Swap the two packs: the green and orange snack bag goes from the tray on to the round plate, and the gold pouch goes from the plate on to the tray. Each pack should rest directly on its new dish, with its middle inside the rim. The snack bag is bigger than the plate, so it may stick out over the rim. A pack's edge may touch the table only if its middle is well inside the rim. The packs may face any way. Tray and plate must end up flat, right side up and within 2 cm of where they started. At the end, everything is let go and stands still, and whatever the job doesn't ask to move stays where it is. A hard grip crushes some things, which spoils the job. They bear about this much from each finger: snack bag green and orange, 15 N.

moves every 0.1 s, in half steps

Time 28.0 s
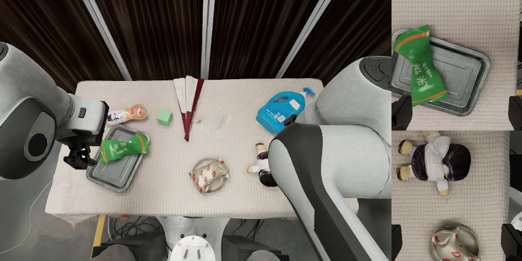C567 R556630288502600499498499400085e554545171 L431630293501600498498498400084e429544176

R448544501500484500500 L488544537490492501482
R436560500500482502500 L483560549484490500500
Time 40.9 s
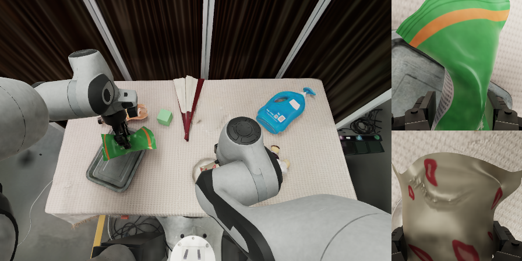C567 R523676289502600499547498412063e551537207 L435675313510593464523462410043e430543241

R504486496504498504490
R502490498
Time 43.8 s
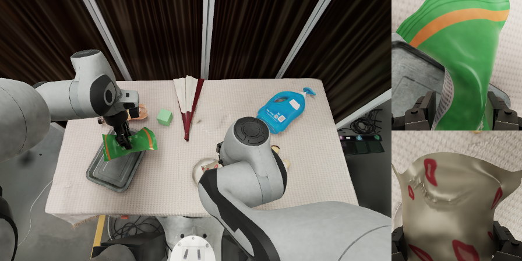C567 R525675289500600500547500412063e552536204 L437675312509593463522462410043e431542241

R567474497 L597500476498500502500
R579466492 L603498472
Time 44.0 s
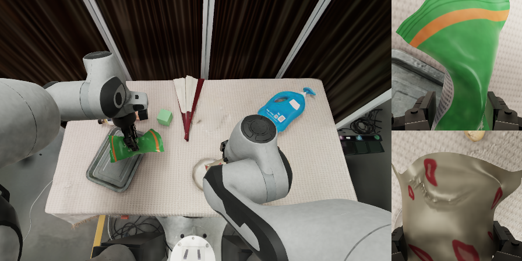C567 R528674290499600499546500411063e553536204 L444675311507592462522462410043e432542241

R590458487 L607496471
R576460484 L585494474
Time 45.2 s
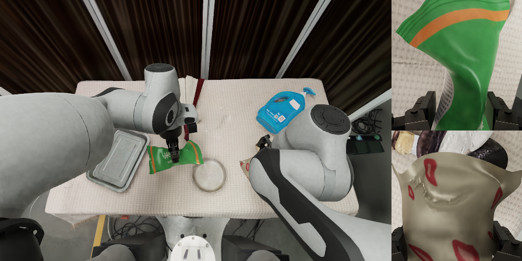C567 R555664290497600500545501411063e557538190 L479675300504592461522461411043e440542238

R564468482501494494490 L599494476496496498500
R556470484501494494490 L586494483496496498500
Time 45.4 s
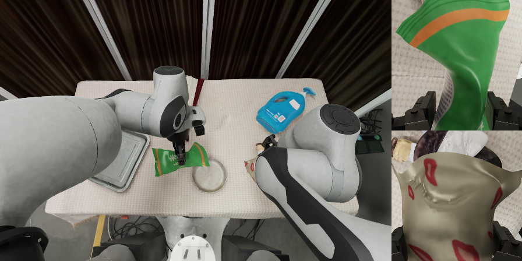C567 R558663290497600500546501411063e557538189 L483675299503592461523461411043e441542238

R542476484501496494490 L592500485496496498500
R528480483501496492490 L598506486494496495500
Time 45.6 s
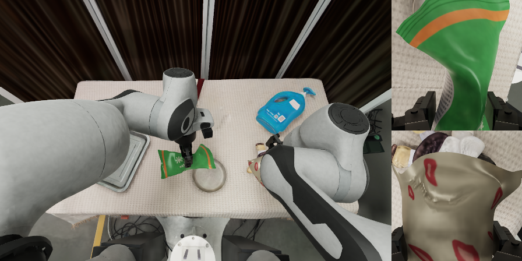C567 R561661291497600500545502411063e557539188 L490674296503592462523462410043e443542238

R520484482499494492490 L608510485494494495500
R518486482499494492490 L594512487492496495500
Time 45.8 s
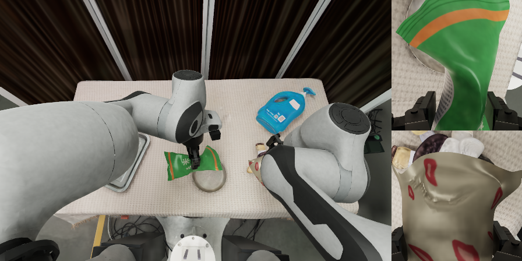C567 R561661290497600500546502411063e557539188 L496674295503592462523462410043e444543238

R516486482499494494490 L587534491492496497500
R516486482499494494490 L581554492492496497500
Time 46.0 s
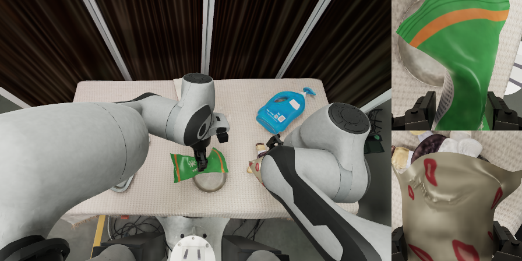C567 R562661290498600500546501411063e557539187 L501676293502592462523462410043e446544240

R514486485501496494490 L579568492492494497500
R511490489 L567560495492496497500
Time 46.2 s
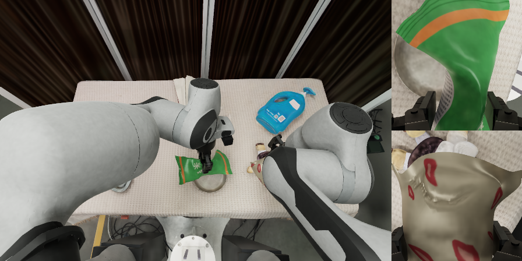C567 R562660289499600499547500412063e557539186 L504679293502592462523462410043e448545242

R505496492 L553560497492496497500
R501504492 L538554504492496497500
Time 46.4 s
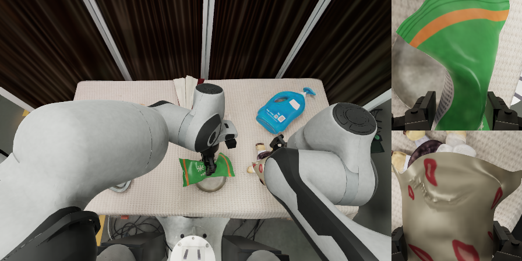C567 R563659289500600500547500412063e556540184 L507685292502592460523461411043e450548246

R499506494 L530550505494496495500
R498506498 L525546507494496495500
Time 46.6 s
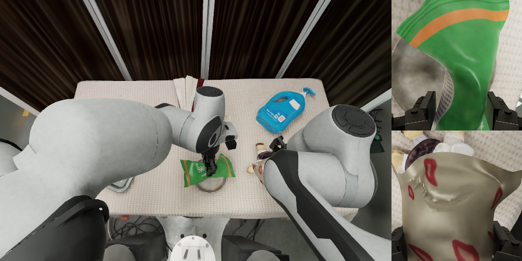C567 R563659288500600500548500412063e556540183 L508688292502592460524461411043e451549249

R498504502 L524540504496496498500
R500502504 L524534504496498498500
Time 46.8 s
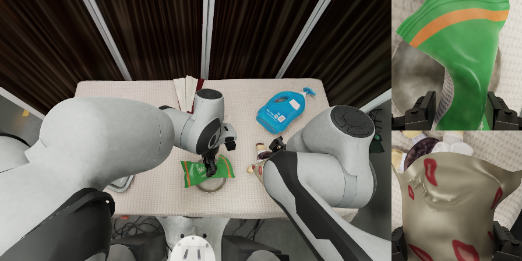C567 R563659288500600500548500412063e556540183 L508691292503592460524461411043e452550250

R500502504 L523528506
R500502504 L521526506
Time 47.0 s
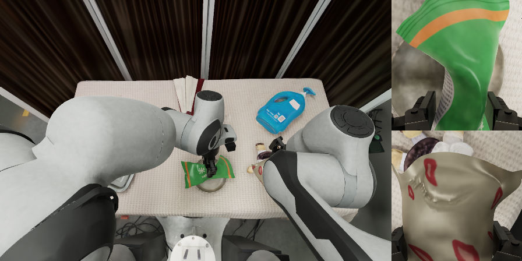C567 R563659288500600500548500412063e556540183 L508693291503592460524460411043e452551251

R500502504 L519526506
R499502506 L519526506
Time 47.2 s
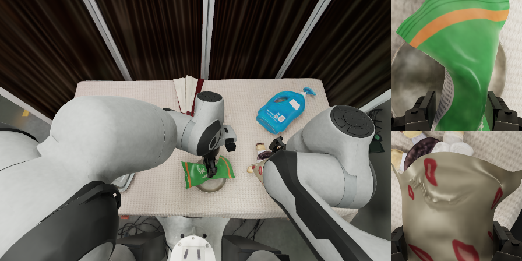C567 R563659288500600500548500412063e556540183 L508694291503592460524460411043e453552252

R500502504 L518524506
R500502504 L517518508
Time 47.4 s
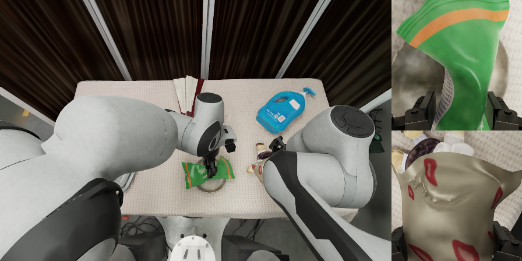C567 R563659288500600500548500412063e556540183 L509695291503591460524460412043e453552253

L517514508
L517510508
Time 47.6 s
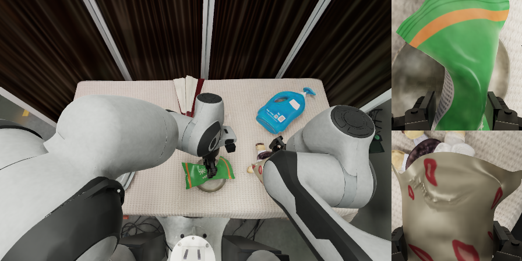C567 R563659288500600501548500412063e556540183 L509696291503591460524460412043e453553253

L515508508
L515508508
L515508508
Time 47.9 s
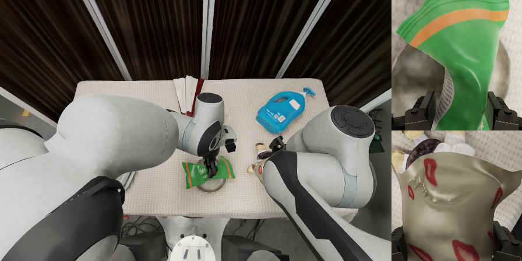C567 R563659288500600501548500412063e556540183 L509696292503591460524460412043e453553254

L514508505
L510506503
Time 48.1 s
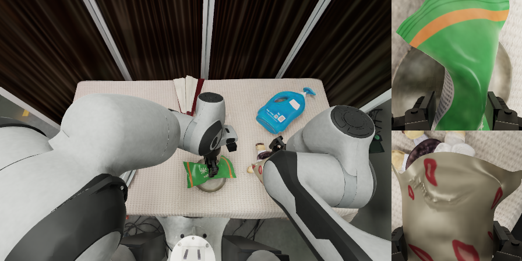C567 R563659288500600501548500412063e556540183 L510696292504591460524460412043e454554254

L506504501
hold
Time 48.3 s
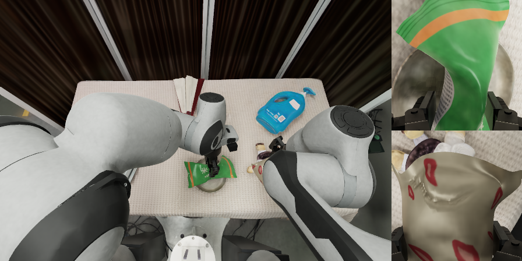C567 R563660288500600500548500412063e556540184 L511697293504591459524459412043e454554255

L498496498
L498496498
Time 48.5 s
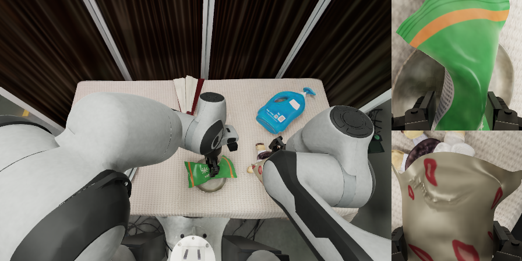C567 R563660288500600500548500412063e556540184 L511697293504591459524459412043e454555255

L496496498
L498496498
L498496498
L500496498
L500496498
L500496498
L500496498
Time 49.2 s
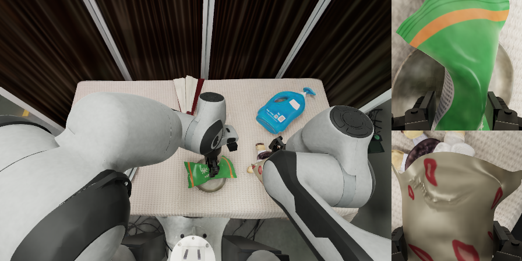C567 R563660288500600500548500412063e556540184 L511697292504591458524459412043e454555255

L498496498
L498496500
L498496500
L498496500
L498496498
L498496498
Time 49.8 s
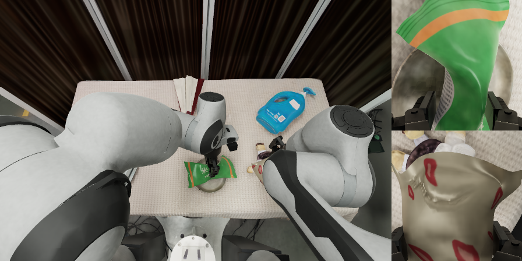C567 R563660288500600500548500412063e556540184 L511697293504591458524459412043e454554255

hold
hold
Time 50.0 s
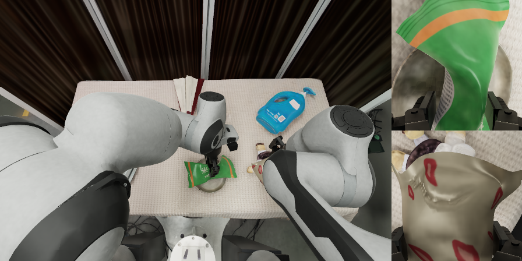C567 R563660288500600500548500412063e556540184 L511696293504591459524459412043e454554255

hold
L498502498
L498502498
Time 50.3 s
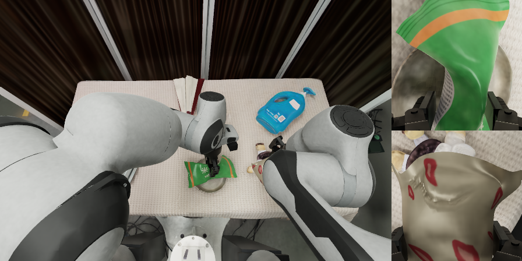C567 R563660288500600500548500412063e556540184 L511696293504591459524459412043e454554255

L498502498500500500523
L498502498500500500523
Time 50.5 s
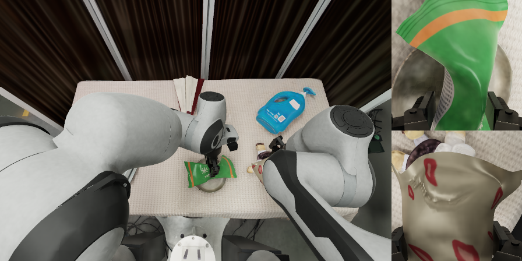C567 R563660288500600500548500412063e556540184 L511696292504591459524459412050e454554255

L498502498500500500522
L498502498500500500509
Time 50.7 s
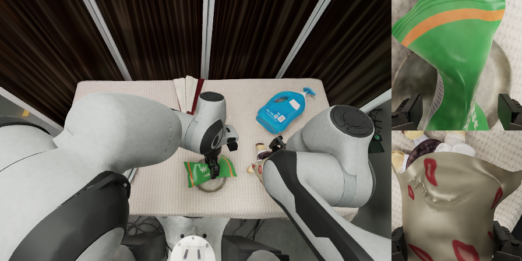C567 R563660288500600500548500412063e556540184 L511696292504591458524459412066e454554255

hold
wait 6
L499472514
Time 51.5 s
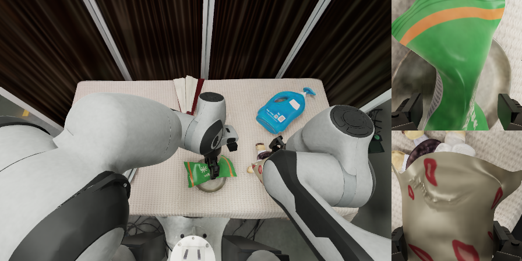C567 R563660288500600500548500412063e556540184 L511696292504591458524459412066e454554255

L497446526
L497436530
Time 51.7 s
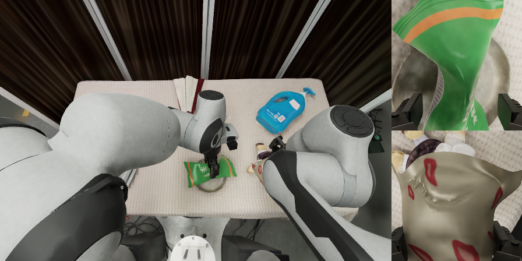C567 R563660288500600500548500412063e556540184 L510694293504591459525459412066e453553253

L496418538
L494412542
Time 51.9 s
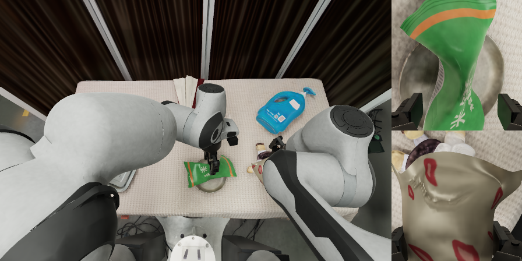C567 R563660288500600500548500412063e556540184 L510688295504591459524460412066e452551251

L491410545
L494430538
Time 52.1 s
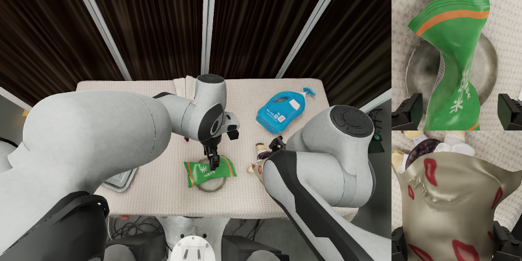C567 R563660288500600500548500412063e556540184 L509681298504591460525460412066e451549248

L469446525
L444458512
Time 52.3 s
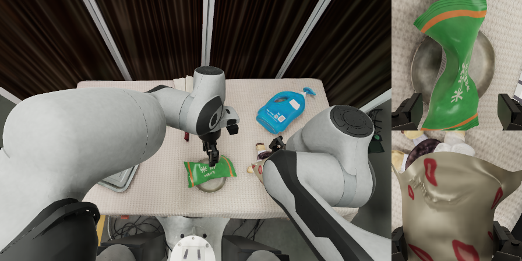C567 R563660288500600500548500412063e556540184 L508676300504591460524460412066e449547246

L423462504
L408474493
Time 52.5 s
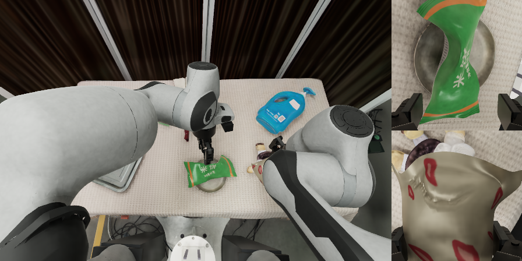C567 R563660288500600500548500412063e556540184 L503674301504591459524459412066e447546245

L400484480
L397494469
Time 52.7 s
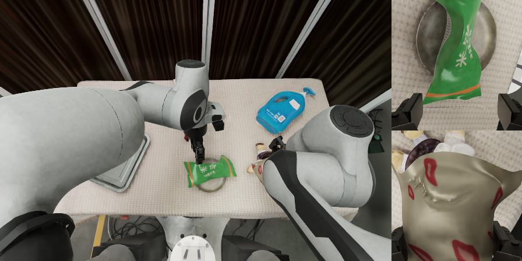C567 R563660288500600500548500412063e556540184 L496673300504591459524459412066e445544242

L421498470
R476502504 L421500470
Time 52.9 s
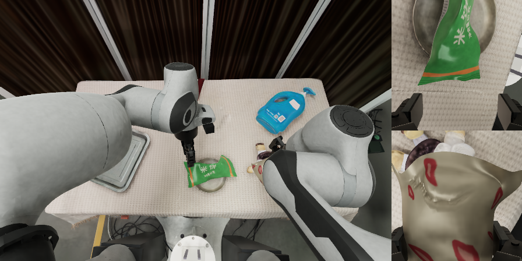C567 R563660288500600500548500412063e556540184 L489673297504591458524458412066e443543239

R449504507 L420500472
R427508511 L410500473
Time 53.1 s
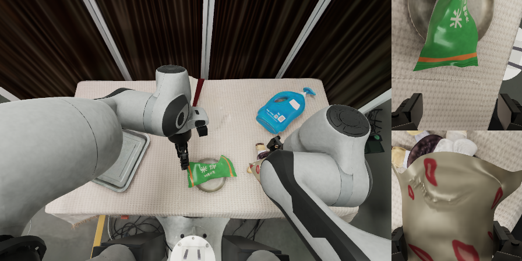C567 R560660288500600500547500412063e556540184 L484673295504590457524458413066e441541236

R433508511 L426500480
R426510513 L419500482
